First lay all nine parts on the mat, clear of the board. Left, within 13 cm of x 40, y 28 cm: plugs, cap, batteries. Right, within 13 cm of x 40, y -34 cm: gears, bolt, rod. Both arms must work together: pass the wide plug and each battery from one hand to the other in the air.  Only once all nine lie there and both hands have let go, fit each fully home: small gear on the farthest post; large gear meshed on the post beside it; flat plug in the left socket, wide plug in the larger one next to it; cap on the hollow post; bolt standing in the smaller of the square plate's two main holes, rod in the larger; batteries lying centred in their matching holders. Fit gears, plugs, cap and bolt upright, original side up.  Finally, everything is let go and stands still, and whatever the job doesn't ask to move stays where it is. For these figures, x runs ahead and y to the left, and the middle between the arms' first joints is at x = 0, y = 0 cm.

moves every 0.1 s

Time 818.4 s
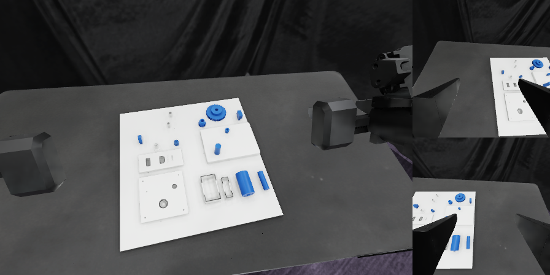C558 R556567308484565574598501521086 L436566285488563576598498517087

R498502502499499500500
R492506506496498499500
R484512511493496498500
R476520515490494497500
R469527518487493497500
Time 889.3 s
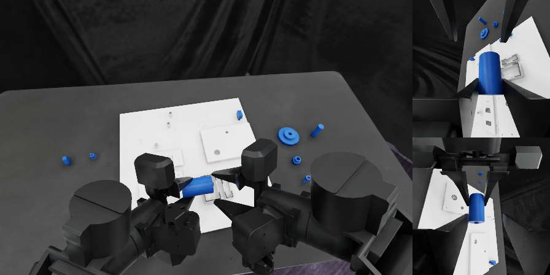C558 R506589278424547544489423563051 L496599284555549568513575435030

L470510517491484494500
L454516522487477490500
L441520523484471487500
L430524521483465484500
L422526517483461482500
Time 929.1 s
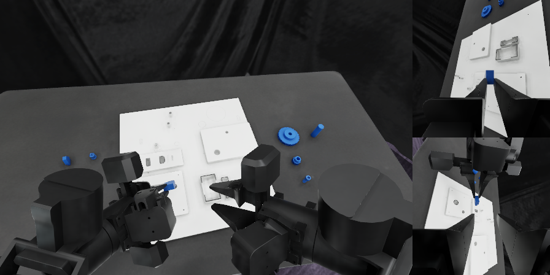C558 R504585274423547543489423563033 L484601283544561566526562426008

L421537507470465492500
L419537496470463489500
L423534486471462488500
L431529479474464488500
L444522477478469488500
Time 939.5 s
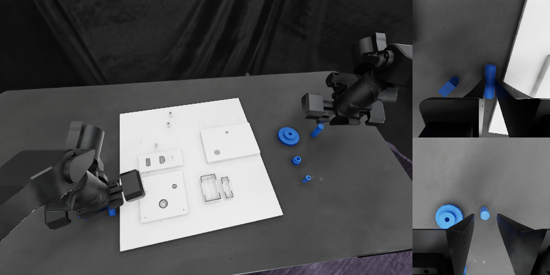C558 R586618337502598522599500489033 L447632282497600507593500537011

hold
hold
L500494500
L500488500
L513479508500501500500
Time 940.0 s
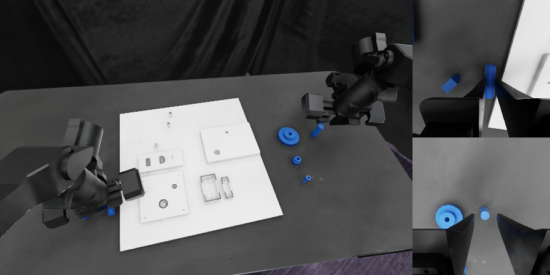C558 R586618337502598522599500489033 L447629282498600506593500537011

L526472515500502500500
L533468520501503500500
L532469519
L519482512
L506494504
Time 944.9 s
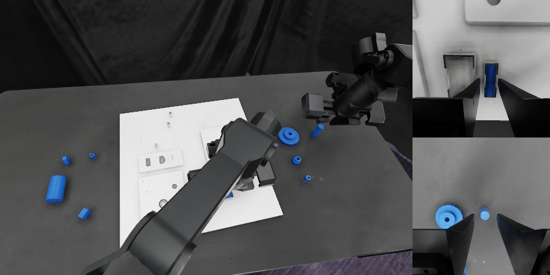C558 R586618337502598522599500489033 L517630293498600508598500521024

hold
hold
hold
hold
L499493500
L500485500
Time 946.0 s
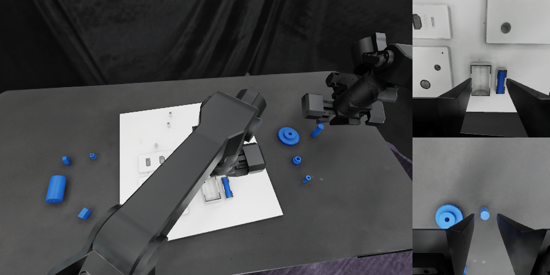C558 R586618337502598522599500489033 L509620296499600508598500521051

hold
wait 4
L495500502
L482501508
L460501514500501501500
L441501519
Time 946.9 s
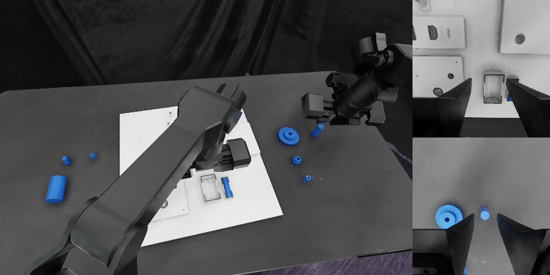C558 R586618337502598522599500489033 L499620300498600507598500521051

L425501519
L413502515499501500500
L405503507
L401503499
L402503490500502500500
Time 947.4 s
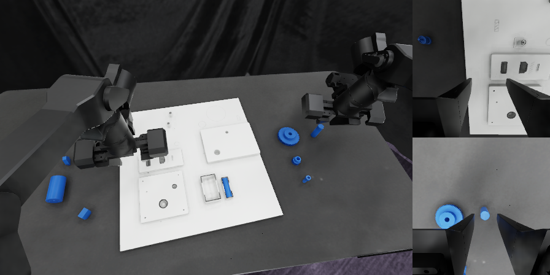C558 R586618337502598522599500489033 L458621305499600506598500520051

L408503481
L417503475500502501500
L429503472
L442503473
L458502477501501500500
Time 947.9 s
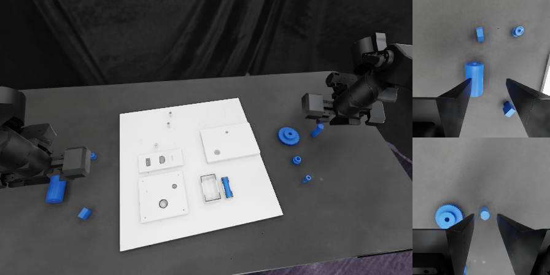C558 R586618337502598522599500489033 L419623294499600506598500517051

L477501485
L491501494
L499500499
hold
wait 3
L500506500
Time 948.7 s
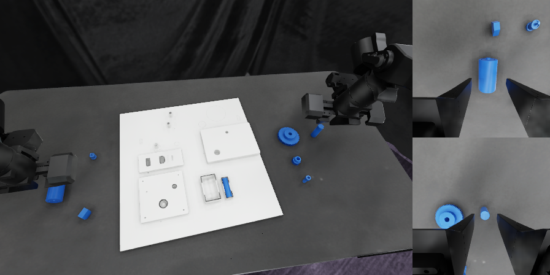C558 R586618337502598521599500489033 L413623290499600507599500516051

L500512499
L500516500
L500512500
L501510499
L501509499
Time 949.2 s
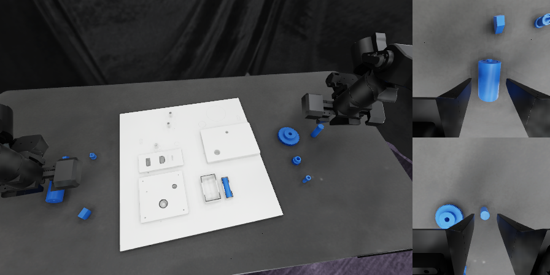C558 R586618337502598521599500489033 L413629290499600508599500516051

L500507500
L500505500
L500502500500500500474
L500501500500500500474
L501500500500500500487
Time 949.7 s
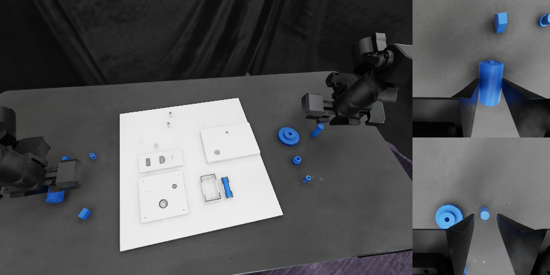C558 R586618337502598521599500489033 L413630290499600508599500516030

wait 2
L499501500500500500495
L500494500500500500505
L500488499
L514479507
L528472515
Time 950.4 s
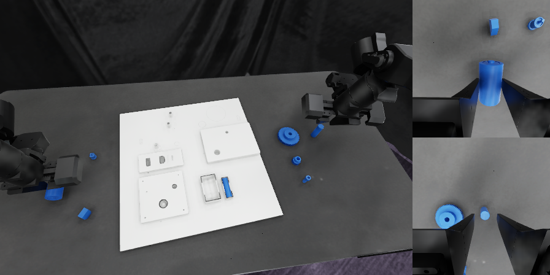C558 R586618337502598521599500489033 L416625292499600507599500516030

L522481511
L507492504
L498500499
hold
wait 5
L505500502
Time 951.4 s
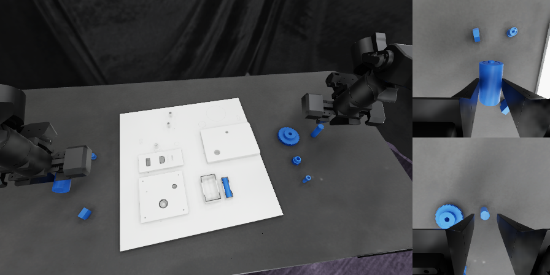C558 R586618337502598521599500489033 L420621294499600507599499517030

L520500508
L542499515499499500500
L562499520
L578499519
L591499514500499499500
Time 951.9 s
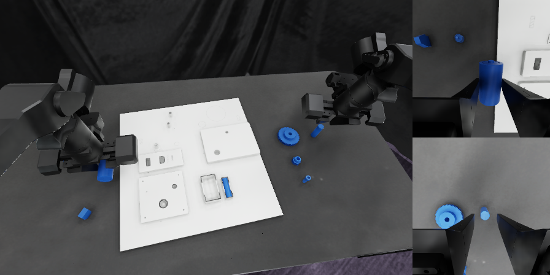C558 R586618337502598522599500489033 L448621301499600507598500517030

L599498506
L601499496500498499500
L597499487
L589499480500498500500
L574499478
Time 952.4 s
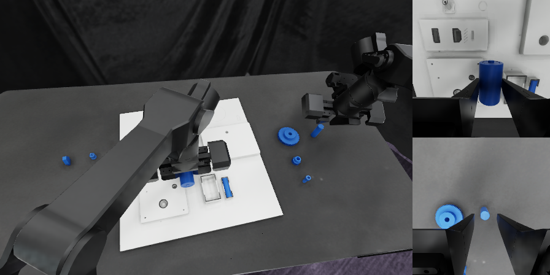C558 R586618337502598522599500489033 L495620297499600507598500520030

L556500479
L533501486500499499500
L512500495
hold
hold
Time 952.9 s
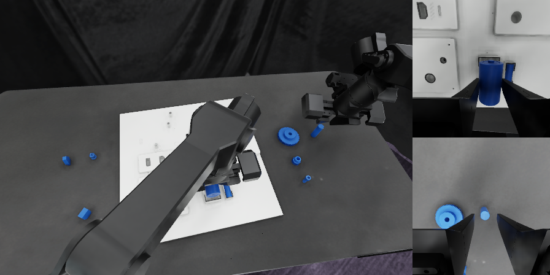C558 R586618337502598522599500489034 L506620292499600507598500521030

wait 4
L500501500
L500504499
L500505499
L500505499
L500503500
L500503500
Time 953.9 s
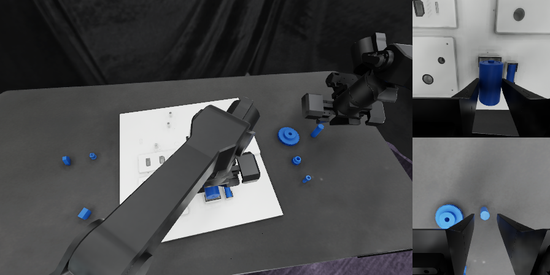C558 R586618337502598522599500489033 L506622292499600507598500521030

L500503501
L500504499
L500503500
L500503500
L500502500
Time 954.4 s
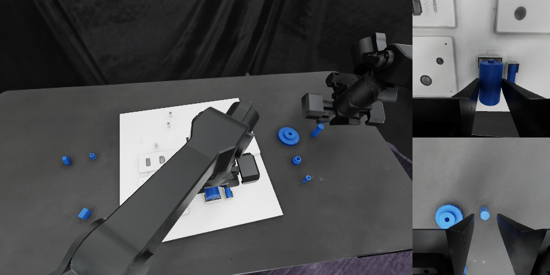C558 R586618337502598522599500489033 L506623292499600507598500521030

L500503500
L500504499
L500504499
L501504499
L501503499
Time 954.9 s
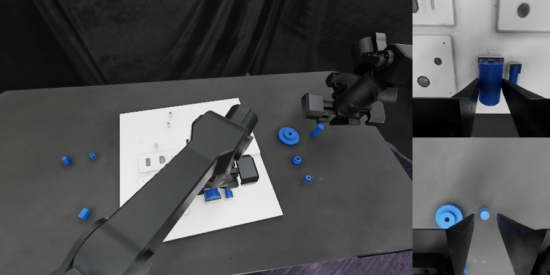C558 R586618337502598522599500489033 L506625292499600507598500521030

L501503500
L500505500
L500504500
L500504499
L500504500
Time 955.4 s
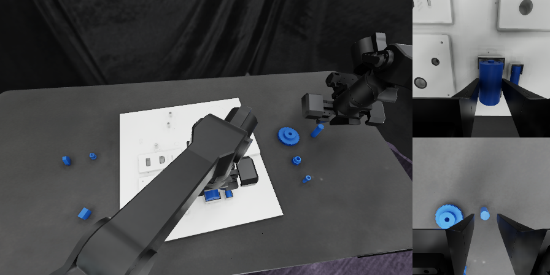C558 R586618337502598522599500489034 L506627292499600507598500521030

L500505500
L500505500
L500503500
hold
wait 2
L500501500500500500514
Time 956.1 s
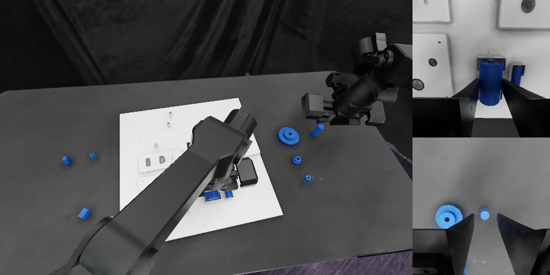C558 R586618337502598521599500489033 L506628292499600507598499521030

L500501500500500500514
L500501499500500500509
hold
hold
hold
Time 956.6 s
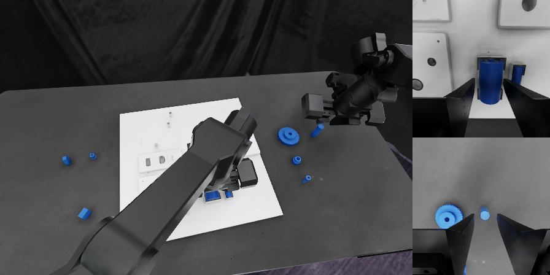C558 R586618337502598521599500489033 L507628291499600507598499521042

hold
L499488500
L499476500
L483470504500494500500
L465471505499489500500
L474483505500492500500
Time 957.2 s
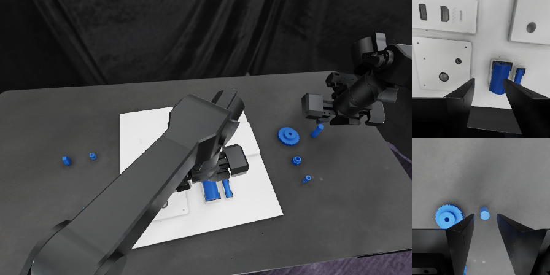C558 R586618337502598521599500489033 L500618293498600506596500528042

L492494502
L502499500
hold
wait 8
L492501501500497500500
L470503503500490500500
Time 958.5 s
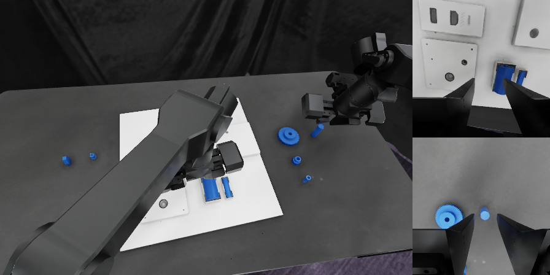C558 R586618337502598522599500489033 L495617293498600507594500533042

L441506503499480500500
L417508499500472500500
L405510488500467500500
L403512476500465500500
L411513466500466500500
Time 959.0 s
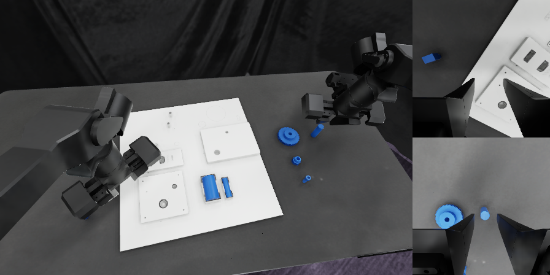C558 R586618337502598522599500489034 L453621288495600505566500575042

L426514461499470500500
L446512464499476500500
L469507476500485500500
L488503490500494500500
L498501498
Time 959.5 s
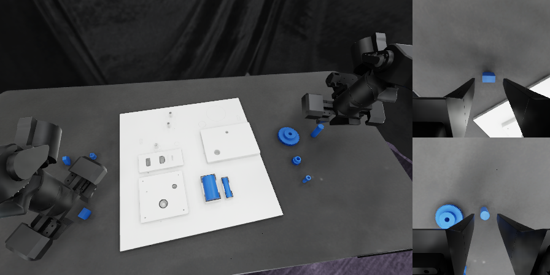C558 R586618337502598522599500489033 L434625276494600503541500591042

hold
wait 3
L500506500
L500512501501501500500
L500513500500502500500
L500510499
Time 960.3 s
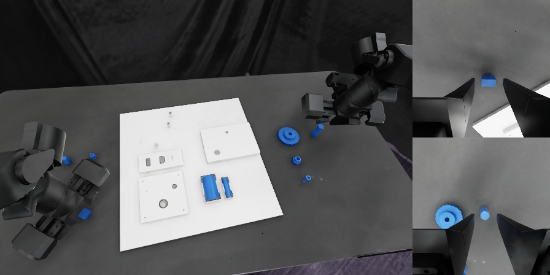C558 R586618337502598522599500489033 L434628276494600503543500590042

L500508499
L500507500
L500505499
L501502500500500500470
L500501499500500500470
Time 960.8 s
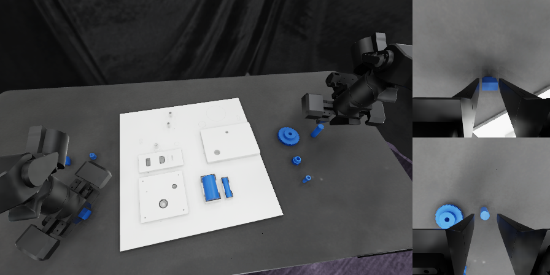C558 R586618337502598522599500489033 L434631276494600503543500590023

L500500499500500500484
hold
hold
L500500500500500500495
L500495500500500500505
L500488500
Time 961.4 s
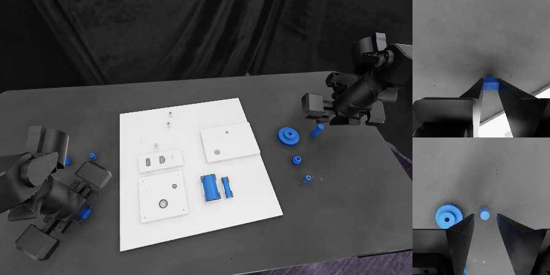C558 R586618337502598522599500489033 L434630276494600503543500590018

L503478506499508500500
L506472512499516500500
L505482509500512500500
L502495502500504500500
hold
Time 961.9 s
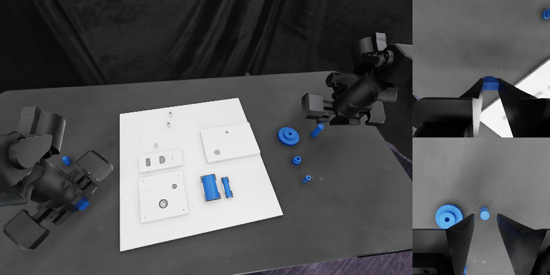C558 R586618337502598522599500489033 L435622279494600504555501583018

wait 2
L500499501500501500500
L501500502499503500500
L502499505500507500500
L504499507500511500500
L506498509499514500500
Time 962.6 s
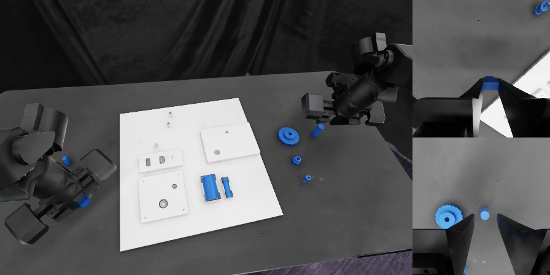C558 R586618337502598522599500489034 L436621281494600504564501577018

L508498512499517499500
L509498513499520500500
L510498514499522500500
L511498516499524500500
L513498517500526499500
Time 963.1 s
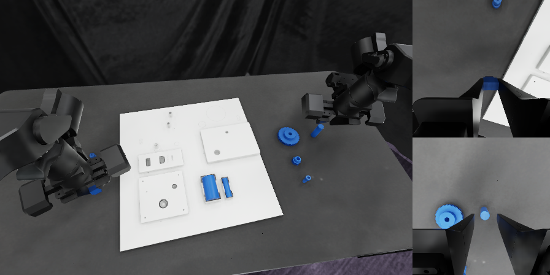C558 R586618337502598522599500489033 L441620288497600504587501549018

L514499517500528500500
L515499518500530500500
L516499518499531500500
L517499518499532500500
L519500517500532500500
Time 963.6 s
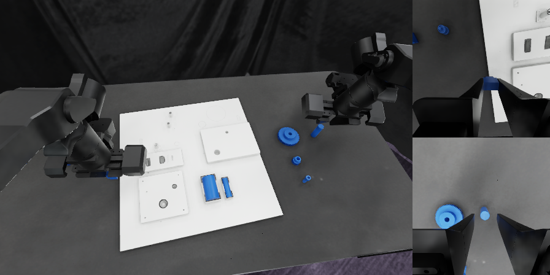C558 R586618337502598522599500489034 L449620297500600504600500499018

L519500517500533500500
L520501517500533500500
L520501516500532499500
L520502514501532499500
L520502513501532500500
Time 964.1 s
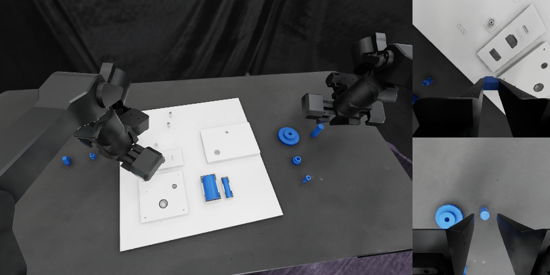C558 R586618337502598522599500489034 L459621305504600503584499446018

L520502513501530500500
L519502512501529500500
L519502510501528500500
L518503509501526500500
L517503507501523499500
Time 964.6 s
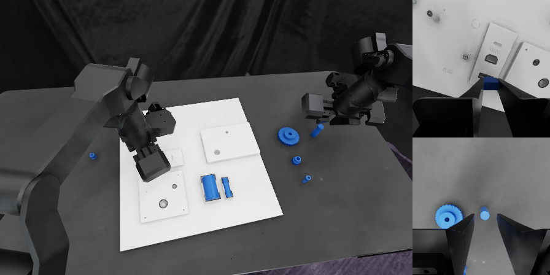C558 R586618337502598522599500489034 L469622310506600502549499413018

L515503506501521499500
L512502505501518500500
L511502505501516500500
L509502504501513500500
L507502503500509500500
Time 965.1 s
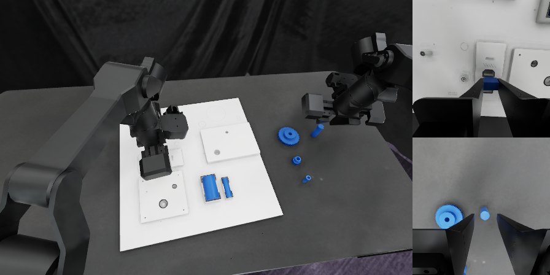C558 R586618337502598522599500489034 L474623312508600502525500403018

L504501501500505500500
L502500500
hold
hold
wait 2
L500502500
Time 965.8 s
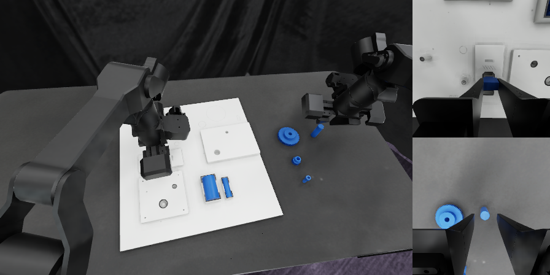C558 R586618337502598521599500489034 L475623312508600501521500402018

L500504499
L500505500
L500505500
L500504499
L500504500
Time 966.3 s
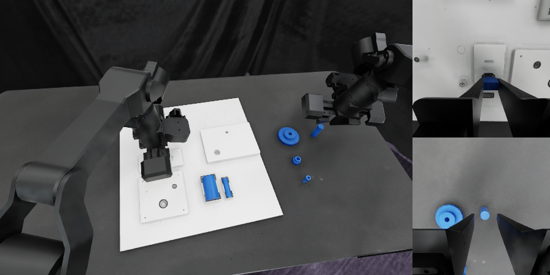C558 R586618337502598521599500489034 L475626312508600501521500402018

L500503500
L500504500
L500503500
L500503500
L500503500
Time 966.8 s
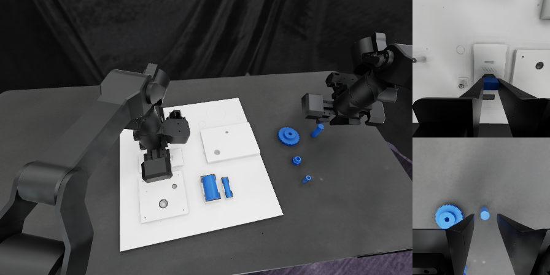C558 R586618337502598521599500489034 L475627312508600501521500402018

L501503500
L501504500
L500505500
L499504500
L500504500
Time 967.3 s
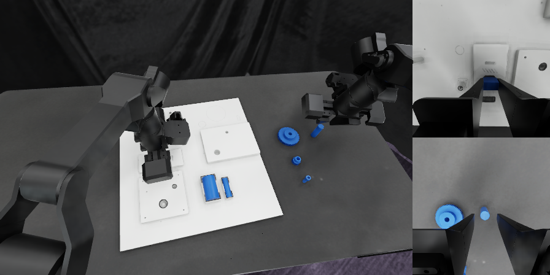C558 R586618337502598522599500489034 L475628312508600502521500402018

L500504500
L500503499
L500504499
L500504500
L500502500
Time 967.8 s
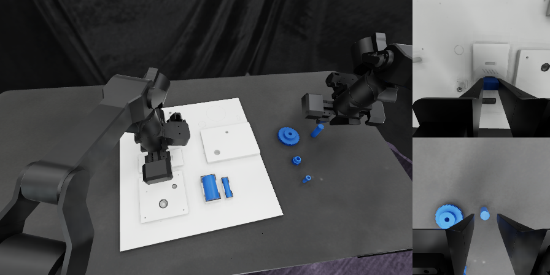C558 R586618337502598522599500489034 L475629312508600502521500402018

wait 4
L500500500
L500500500
hold
hold
hold
L500500501500500500522
